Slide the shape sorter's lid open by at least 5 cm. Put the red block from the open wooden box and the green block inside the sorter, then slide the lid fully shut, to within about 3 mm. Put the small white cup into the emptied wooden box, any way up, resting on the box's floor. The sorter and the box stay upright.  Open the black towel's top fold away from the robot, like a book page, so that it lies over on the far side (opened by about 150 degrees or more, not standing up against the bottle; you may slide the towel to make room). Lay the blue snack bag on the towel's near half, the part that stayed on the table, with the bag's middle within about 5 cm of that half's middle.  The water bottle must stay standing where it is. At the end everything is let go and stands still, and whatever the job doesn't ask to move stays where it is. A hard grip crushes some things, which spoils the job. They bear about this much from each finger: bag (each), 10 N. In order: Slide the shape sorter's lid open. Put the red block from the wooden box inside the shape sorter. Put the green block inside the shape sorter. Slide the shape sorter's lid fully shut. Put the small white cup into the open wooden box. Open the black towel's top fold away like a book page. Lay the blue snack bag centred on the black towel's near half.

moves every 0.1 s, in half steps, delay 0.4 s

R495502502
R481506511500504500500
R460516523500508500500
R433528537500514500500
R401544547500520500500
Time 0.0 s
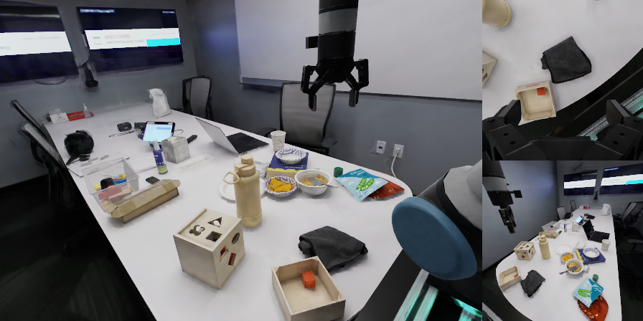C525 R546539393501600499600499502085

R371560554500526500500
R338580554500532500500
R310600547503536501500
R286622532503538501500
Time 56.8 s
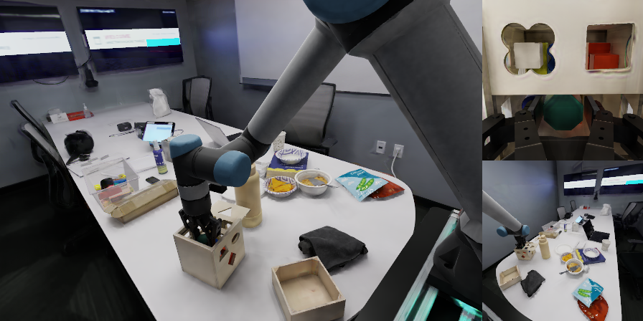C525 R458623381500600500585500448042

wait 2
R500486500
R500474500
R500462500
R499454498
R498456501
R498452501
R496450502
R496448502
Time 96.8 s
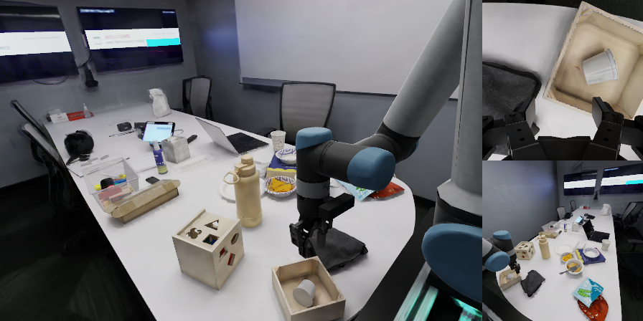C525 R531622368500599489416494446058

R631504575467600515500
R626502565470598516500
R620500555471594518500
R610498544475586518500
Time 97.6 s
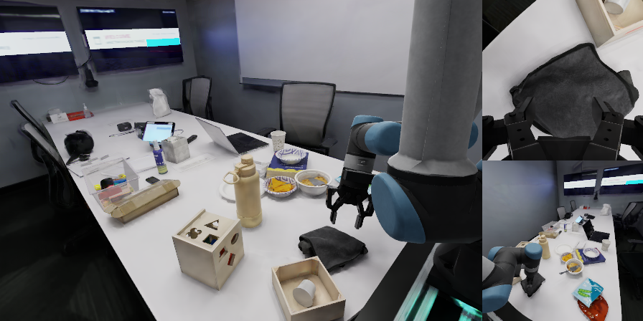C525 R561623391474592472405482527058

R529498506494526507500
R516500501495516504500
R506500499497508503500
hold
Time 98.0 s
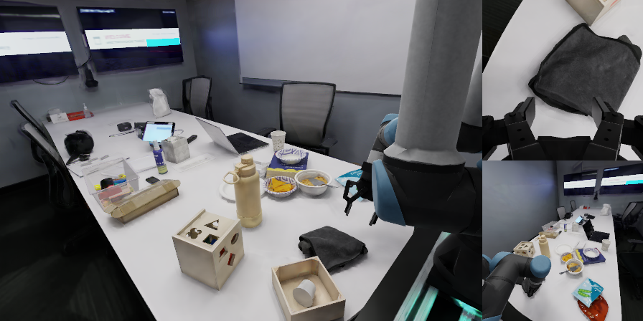C525 R572623395461588474418480554058

hold
hold
hold
hold
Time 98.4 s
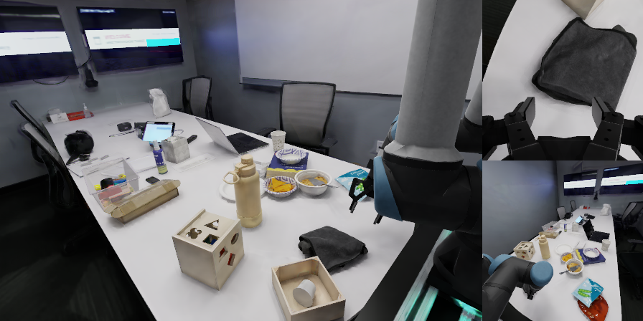C525 R575623396457587476424479561058

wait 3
R499506498505488506500
R500510496511476515500
R499516492514464522500
R499518492519458527500
R498520490520454530500
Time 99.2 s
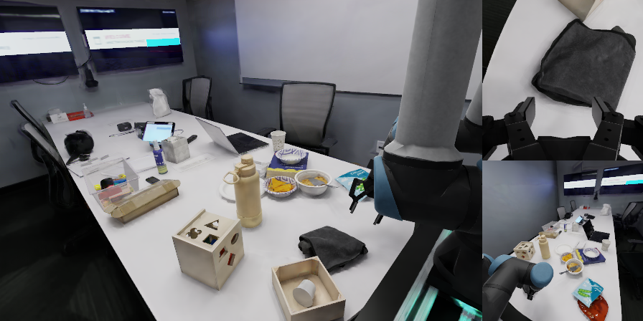C525 R575623395456586476424478562058

R499520492521452532500
R499520492521450532500
R499520494521450532500
R499520494521450532500
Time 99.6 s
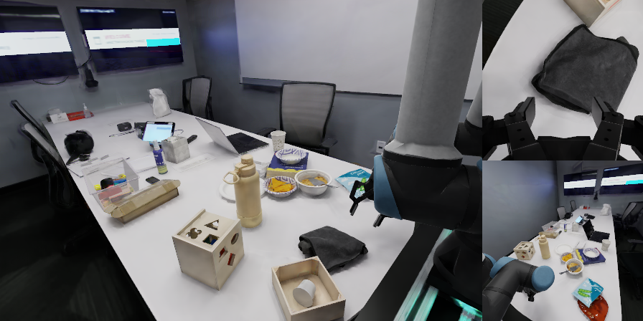C525 R575624394452584474419469550058

R499522494521452532500
R501522493521452532500
R501522493521452532500
R501522493521450532500
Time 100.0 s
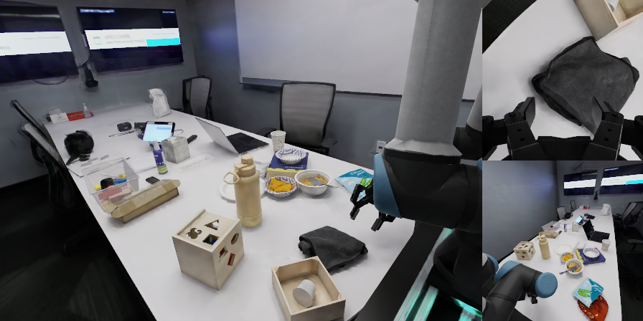C525 R574627393447579471416455529058

R500520491521450532500
R500520491521450532500
R500520491521450532500
R500522491521450532500
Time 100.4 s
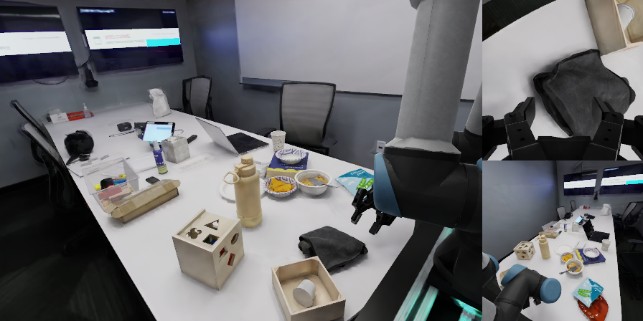C525 R574629391443575466419442508058

R500522491521450532500
R500522491521450532500
R500522491521450532500
R499524492515462524500
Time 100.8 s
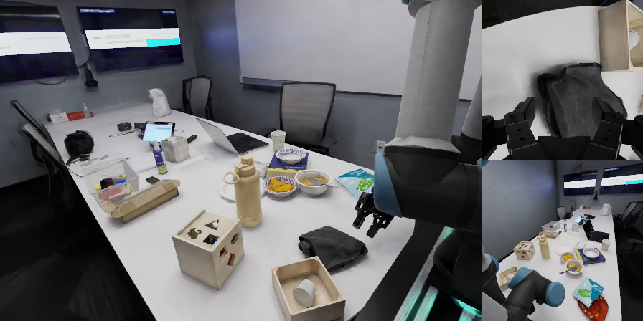C525 R574632390441570460429431486058

R498524495511474515500
R497522497506486508500
R497520497503492503500
R497520499
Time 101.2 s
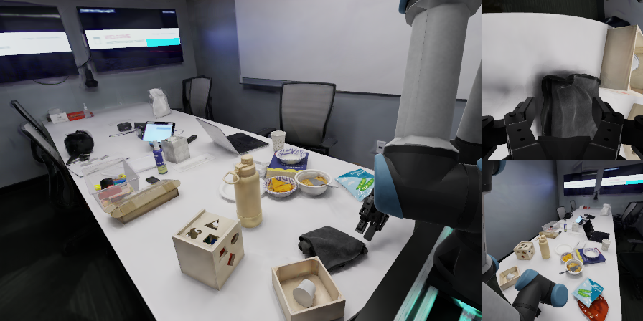C525 R574634389440566454443425466058

R497520499
R498516501
R496512500
R493508499
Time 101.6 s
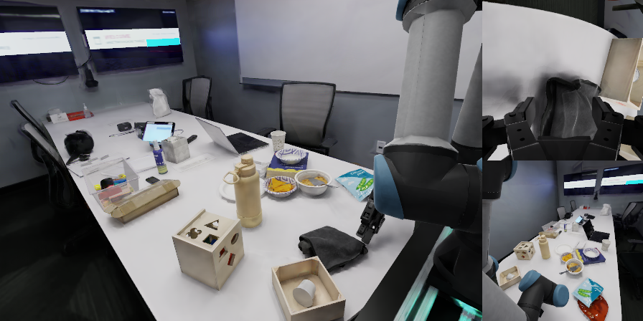C525 R573637388441564451450423460058

R492504497
R489502496
R489502496
R491502495
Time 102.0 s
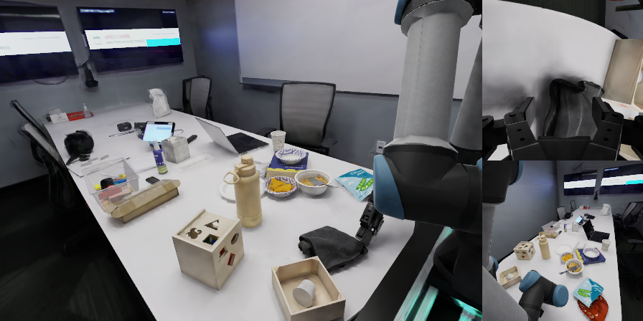C525 R572639388441564451451423459058

R492502497
R492500497
R492500497
R492500497
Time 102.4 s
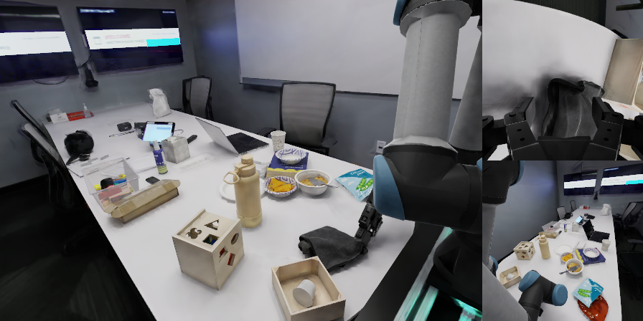C525 R571639387441564451451423459058

R494500496
R494500496
R495500498
R493500499
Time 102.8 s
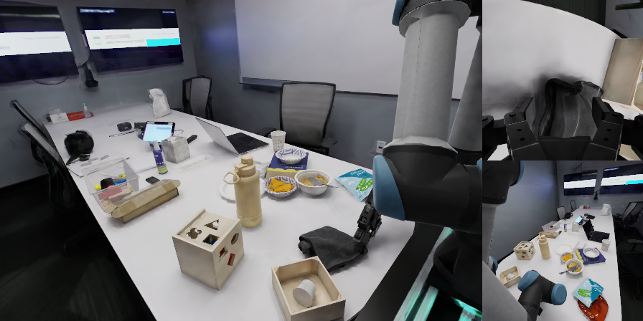C525 R570639387441564451451423459058

R493500499
R493500499
R492500497
R495500498
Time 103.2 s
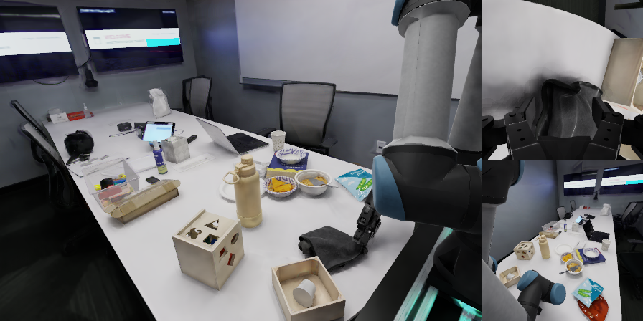C525 R569639386441564451451423459058

hold
hold
hold
hold
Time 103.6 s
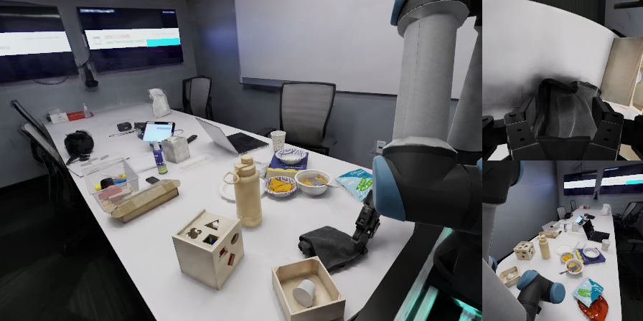C525 R569639386441564451451423459058

hold
R498492505497508497500
R496484506490516493500
R493476510486524489500
R492470510483528488500
R491466513480532485500
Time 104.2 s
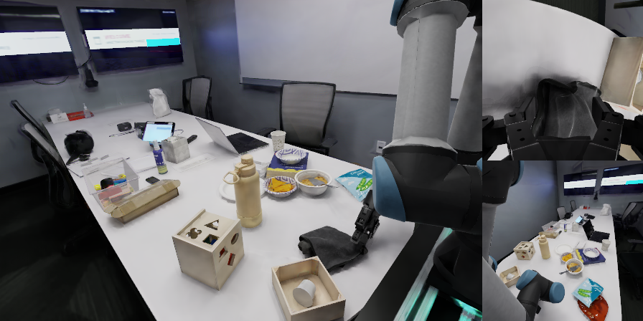C525 R568639385441564451450424459058

R490464516477534484500
R490460516474534481500
R489460518474534481500
R489458518473534479500
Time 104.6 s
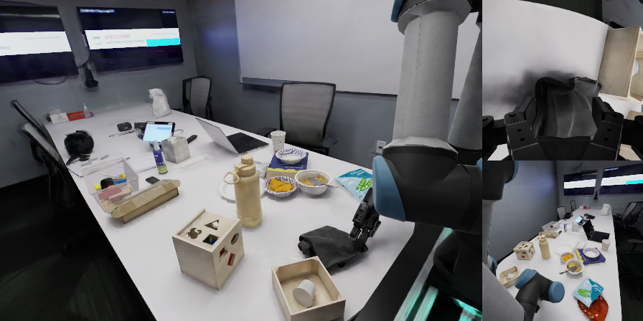C525 R567637386440564453444424467058

R489458520473534479500
R488462523471534480500
R487464525471534480500
R488468527471534480500
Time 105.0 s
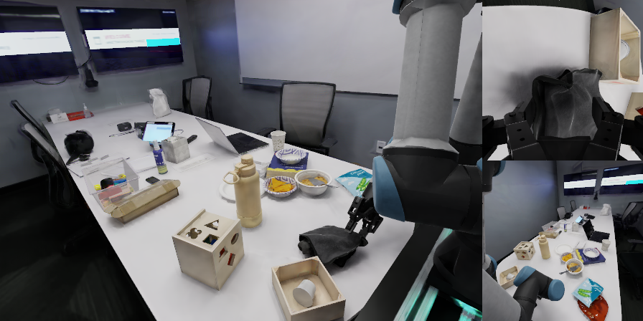C525 R566632388438564455435426483058

R488470527471534480500
R488470527472534482500
R486470528472534482500
R487472530472534482500
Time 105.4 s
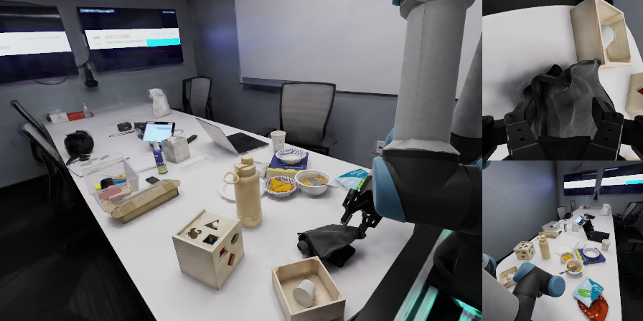C525 R564628391437564456428431502058

R485474531471534480500
R484476533471534480500
R484476533471534480500
R484476533471534480500
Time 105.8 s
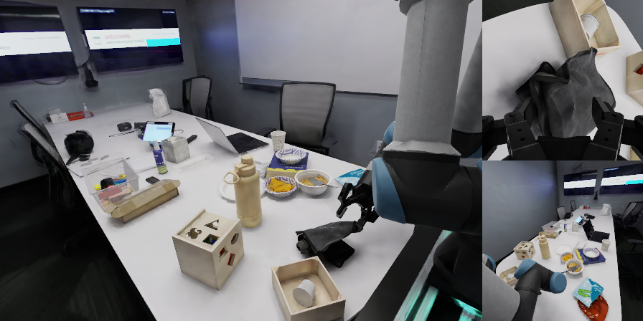C525 R563624394436564457424438520058

R484476532472534482500
R484480532470534483500
R484484532470534483500
R484486532470534483500
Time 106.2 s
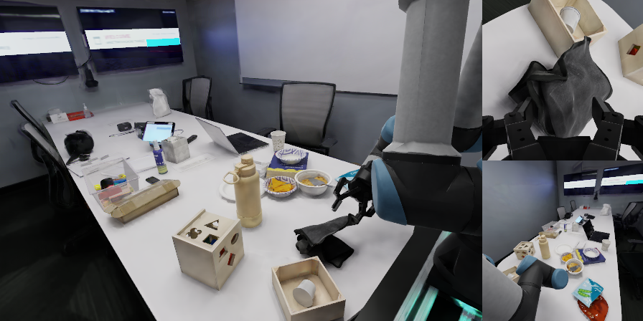C525 R561622397435564459424448538058

R484488532470534483500
R484488532470532483500
R484488532470532483500
R484490532470532483500
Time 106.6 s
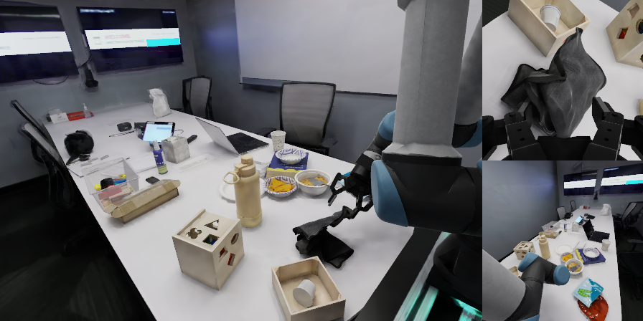C525 R559619401434564460427459555058

R485494531469532481500
R485496531469532481500
R485498531469530481500
R486498533470530483500
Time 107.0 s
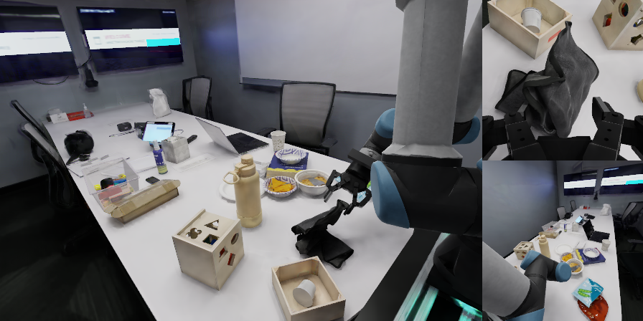C525 R557618405434564461433472569058

R484498533470530483500
R480500533476530480500
R476504535481528478500
R474506534485526476500
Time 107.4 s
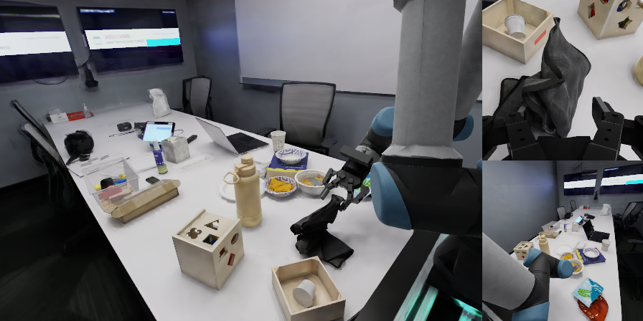C525 R555617408434564462441487580058

R470508536488526473500
R470510536489526472500
R468510536491526471500
R468510536491526471500
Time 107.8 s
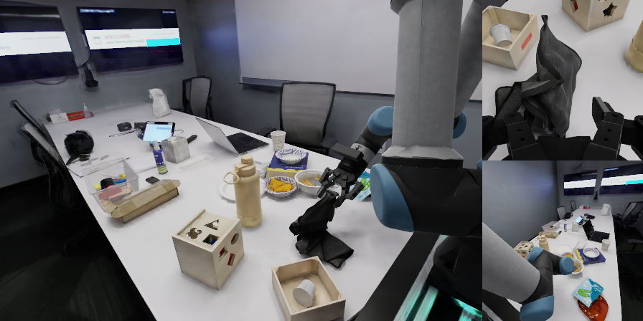C525 R552617412434566463451500587058

R468510536493526470500
R469510534493526470500
R472514535490526474500
R472516535487528475500
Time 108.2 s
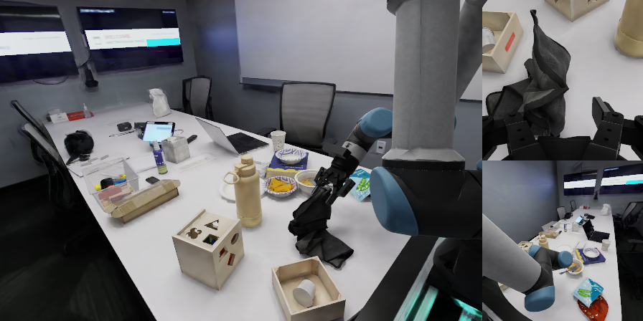C525 R549618416439572467461509592058

R475520536484530479500
R480518529486526484500
R480520529486526484500
R480522529486528484500
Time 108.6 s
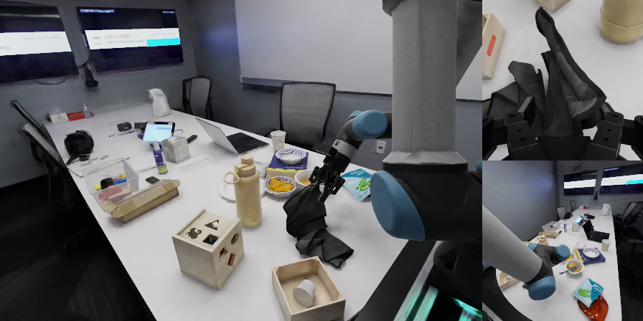C525 R545619420444578471473516595058

R479524531484530483500
R483520525487524486500
R483522525486526484500
R483526525485528482500
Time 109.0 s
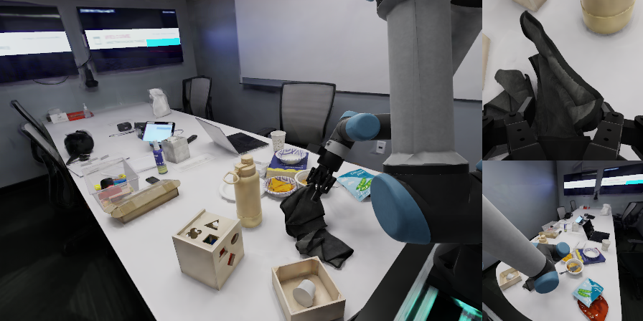C525 R542621424447580472486524596058

R483528525485530482500
R481532526485534481500
R481536526484536479500
R481534526485536481500
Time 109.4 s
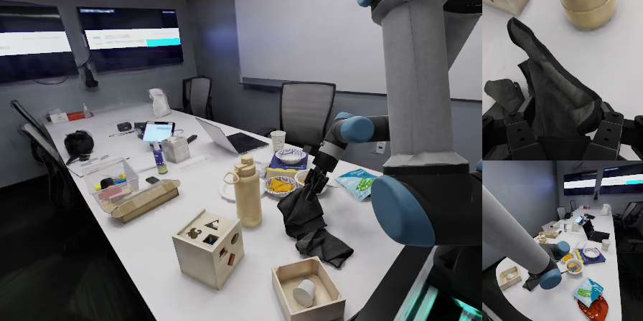C525 R539624427449582474499530595058

R482538524485536481500
R484540523485538481500
R487540519485536481500
R487544519485538481500
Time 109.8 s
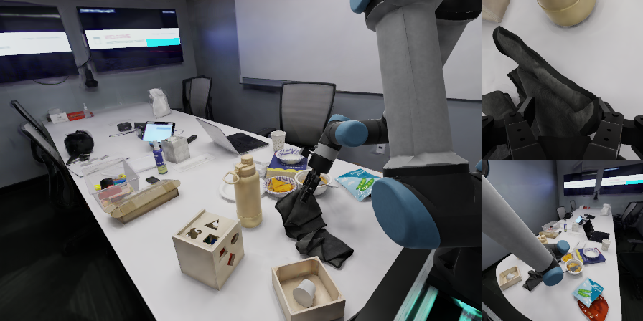C525 R537627430452584475514536592058

R487544519485538481500
R487542519485538482500
R499532518488528488500
R510522517491518491500
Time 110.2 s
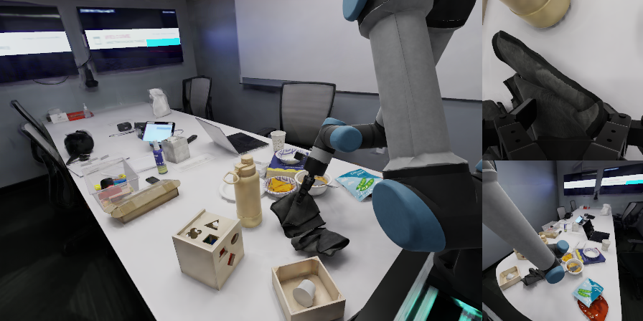C525 R535631432455586477531540586058

R522514519496510495500
R528510518498506496500
R533500520
R538492520
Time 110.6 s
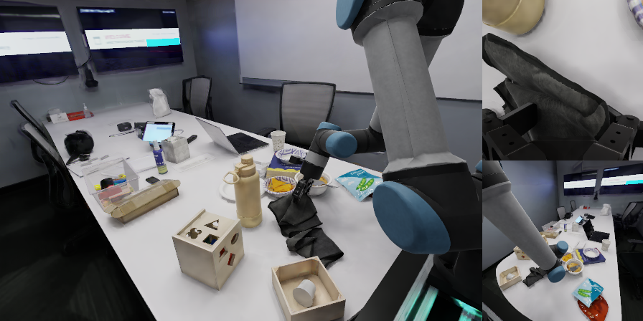C525 R534636434458588478546542578058

R540486521
R541480523
R532472518
R525464515
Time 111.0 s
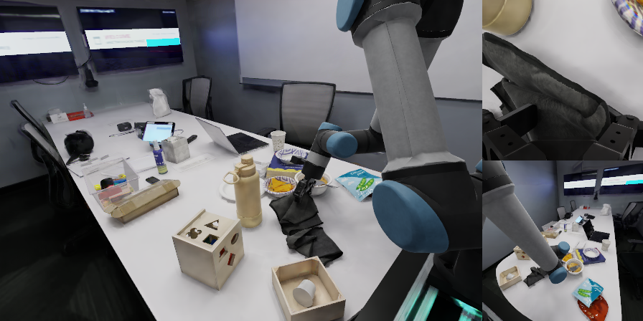C525 R536637436458588478550542576058

R516458510
R512452508
R510456507
R507454506
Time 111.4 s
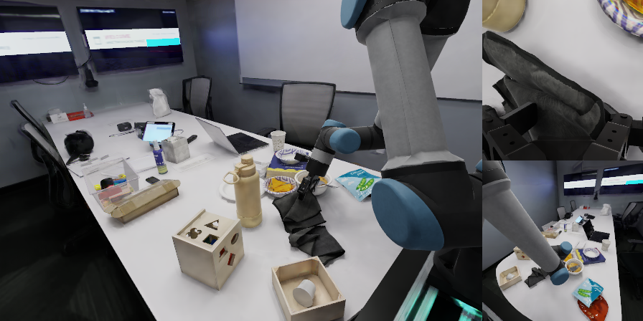C525 R540635438458588478550542576058

R507454506
R507452506
R507450506
R505454506
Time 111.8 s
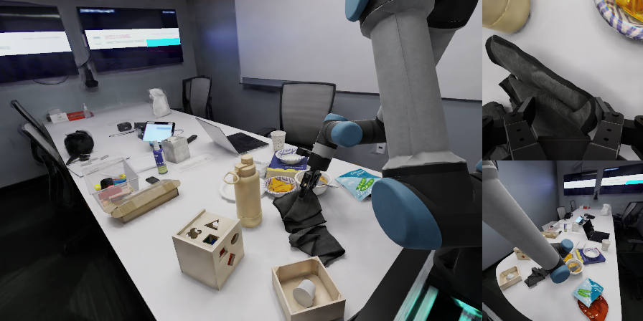C525 R541630439458588478550542576058

R504454505
R504454505
R506452504
R506450504
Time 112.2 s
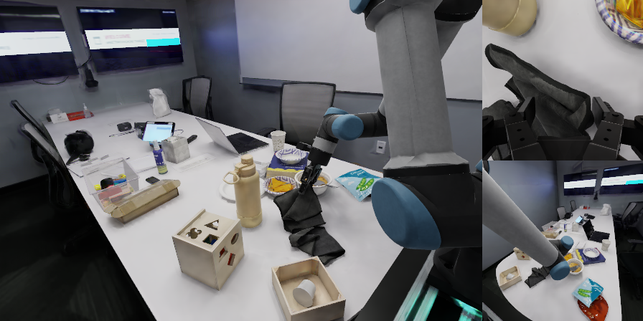C525 R541624439458588478550542576058

R506454504
R507454506
R507454506
R507452506
